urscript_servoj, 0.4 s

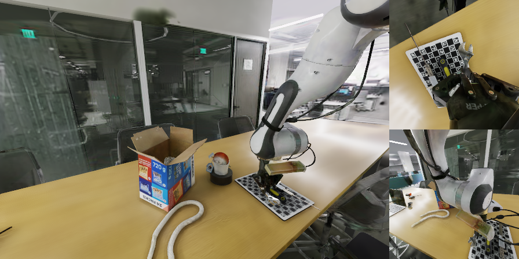R joints 1 22 -10 -139 6 160 3, 475 -86 57, -2 -1 -100, 29 96 -2, 16. Camera 65 431 531, 88 -38 -29, -41 -91 -3
servoj([0.0177, 0.3805, -0.1776, -2.4262, 0.0998, 2.7952, 0.0468])
rq_move(210)

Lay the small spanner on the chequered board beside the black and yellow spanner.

servoj([0.1636, 0.3621, -0.3215, -2.4361, 0.2587, 2.7697, 0.7520])
rq_move(255)
